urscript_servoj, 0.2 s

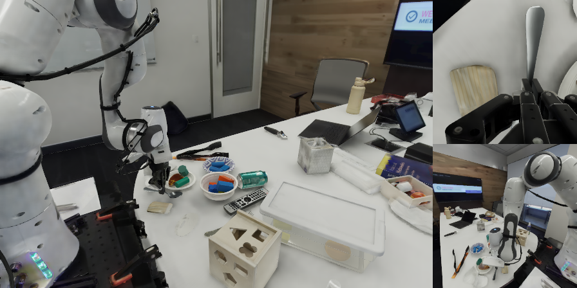R joints 38 45 1 -132 -4 176 90, 361 295 32, -2 0 -100, 76 65 -2, 7. Camera 136 -521 646, 45 77 -45, 86 -51 -1
servoj([0.6628, 0.7831, 0.0096, -2.3123, -0.0645, 3.0737, 1.5745])
rq_move(236)

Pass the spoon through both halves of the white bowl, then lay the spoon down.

servoj([0.4436, 0.5642, 0.1609, -2.3915, -0.0593, 2.8934, 1.4069])
rq_move(254)
